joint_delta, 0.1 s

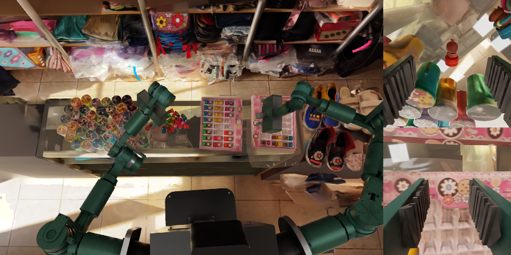R joints -19 43 11 -92 75 72 -23, 463 -290 101, 15 20 -97, 98 -13 13, 34. L joints 19 100 -56 -38 -25 115 7, 505 222 88, -7 20 -98, -77 -63 -7, 60. Camera 78 45 1272, 30 -1 -95, -6 -100 -1

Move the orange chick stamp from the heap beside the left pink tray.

R500500500500500500500501 L518497501486503501501475
